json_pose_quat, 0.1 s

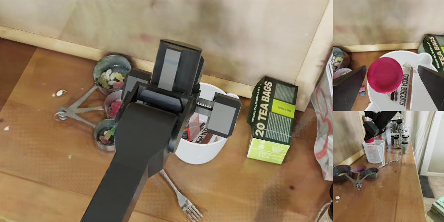R 364 349 150, 52 49 -70, 69 -73 0, 82. Camera 154 0 777, 22 46 -86, 90 -44 -1
{"arm": {"position": [0.364, 0.349, 0.150], "rotation": [0.144, -0.857, -0.341, -0.359], "gripper": 0.082}}

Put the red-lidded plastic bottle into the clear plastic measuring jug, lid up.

{"arm": {"position": [0.364, 0.349, 0.151], "rotation": [0.145, -0.856, -0.340, -0.361], "gripper": 0.086}}
